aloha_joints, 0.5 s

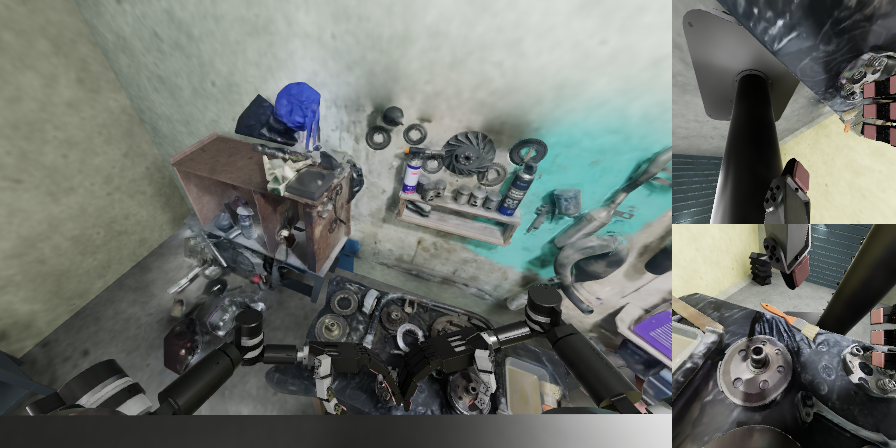R joints 128 -64 -122 -46 -67 -93 113, 286 -320 115, -90 44 6, 21 54 -82, 114, tips -36 85 166, 55 207 224, 54 235 200, 52 252 167. L joints 50 98 132 27 62 61 67, 274 -42 115, -79 -55 26, -19 63 75, 114, tips -32 -93 162, 46 -215 210, 42 -241 185, 37 -257 151. Torso joints 56. Base. Camera 108 -2 958, 71 0 -71, 0 -100 0
[0.877, 1.716, 2.303, 0.476, 1.075, 1.056, 1.168, 0.93, -0.032, -0.093, 0.162, 0.046, -0.215, 0.210, 0.042, -0.241, 0.185, 0.037, -0.257, 0.151, 2.227, -1.123, -2.126, -0.808, -1.167, -1.632, 1.978, 0.97, -0.036, 0.085, 0.166, 0.055, 0.207, 0.224, 0.054, 0.235, 0.200, 0.052, 0.252, 0.167, 0.056, 0.000, 0.000, 0.000]

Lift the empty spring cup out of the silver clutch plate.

[0.877, 1.716, 2.303, 0.476, 1.075, 1.056, 1.168, 0.93, -0.031, -0.093, 0.162, 0.046, -0.215, 0.210, 0.042, -0.241, 0.185, 0.037, -0.257, 0.151, 2.227, -1.123, -2.126, -0.808, -1.167, -1.632, 1.978, 0.97, -0.036, 0.085, 0.166, 0.055, 0.207, 0.224, 0.055, 0.235, 0.200, 0.052, 0.252, 0.167, 0.056, -0.005, 0.024, 0.000]
